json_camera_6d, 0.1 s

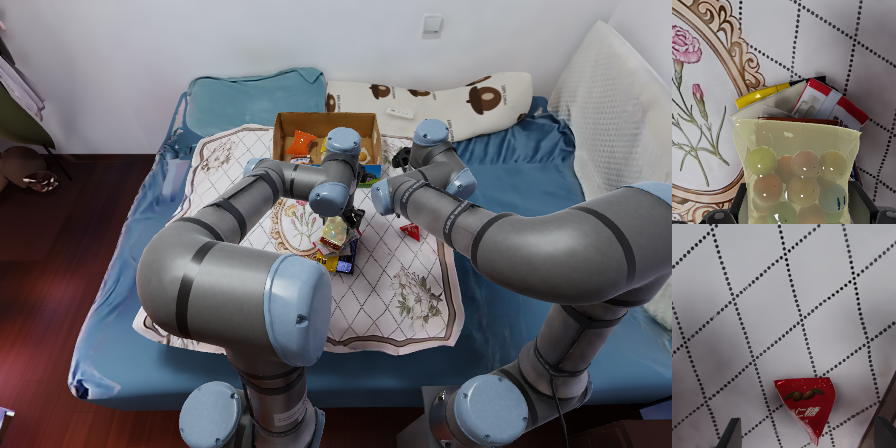R 221 -37 1113, 2 55 84, 94 -29 16, 88. L 3 8 1059, -5 60 80, 91 36 -22, 69. Camera 988, -1 -56 -83
{"right": {"position": [0.221, -0.037, 1.113], "rotation": [-0.329, -0.787, 0.522, 0.944, -0.286, 0.164], "gripper": 0.088}, "left": {"position": [0.003, 0.008, 1.059], "rotation": [0.422, -0.714, 0.559, 0.905, 0.363, -0.221], "gripper": 0.069}}

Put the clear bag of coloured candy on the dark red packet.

{"right": {"position": [0.221, -0.036, 1.113], "rotation": [-0.329, -0.787, 0.522, 0.944, -0.286, 0.164], "gripper": 0.087}, "left": {"position": [0.003, 0.012, 1.064], "rotation": [0.421, -0.713, 0.560, 0.906, 0.361, -0.221], "gripper": 0.068}}
